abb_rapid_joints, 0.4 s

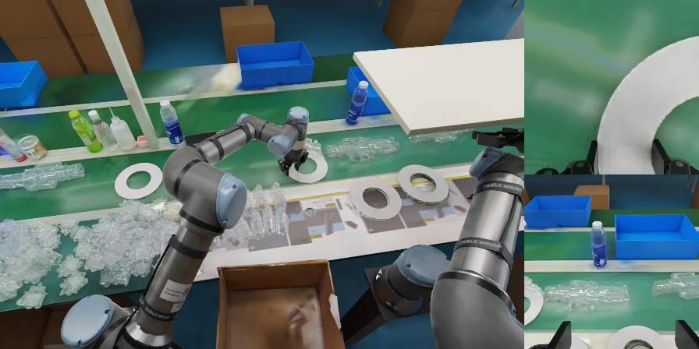R joints -136 -51 -130 -42 128 -30, 260 -660 429, 84 0 -54, 0 -100 1, 88. L joints -130 -147 -52 -71 90 -61, 547 -205 13, 0 0 -100, 34 -94 0, 49. Camera -221 47 960, 63 -10 -77, -16 -99 0
T_ROB_R: MoveAbsJ [-136.5,-50.5,-130.2,-42.3,127.5,-30.2], vmax, fine, tool0;
T_ROB_R: g_MoveTo 87.6;
T_ROB_L: MoveAbsJ [-130.2,-147.1,-52.0,-71.0,89.9,-60.6], vmax, fine, tool0;
T_ROB_L: g_MoveTo 49.1;

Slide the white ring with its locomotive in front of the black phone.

T_ROB_L: MoveAbsJ [-130.2,-145.7,-50.9,-73.3,89.9,-60.6], vmax, fine, tool0;
T_ROB_L: g_MoveTo 9.0;
